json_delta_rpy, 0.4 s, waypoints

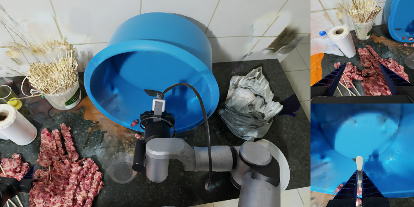R 511 -167 193, 87 -20 -45, -19 -98 7, 12. L 343 331 196, 80 -19 -58, -25 -97 -2, 103. Camera 152 -9 959, 43 -17 -89, -15 -98 12

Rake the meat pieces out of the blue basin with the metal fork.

{"right": {"position": {"x": 6.2, "y": -2.6, "z": 20.9}, "rotation": {"roll": -0.1, "pitch": -0.2, "yaw": 0.0}, "grip": 0.00}}
